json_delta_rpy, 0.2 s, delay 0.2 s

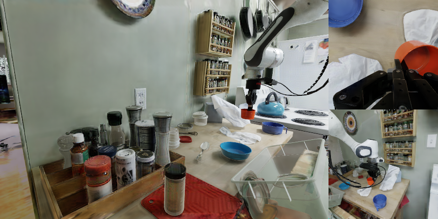R 393 -177 140, -2 10 -99, -6 99 10, 3. Camera 54 784 307, 73 -65 -19, -66 -75 1

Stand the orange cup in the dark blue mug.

{"arm": {"position": {"x": -10.5, "y": -17.2, "z": 1.2}, "grip": 0.00}}
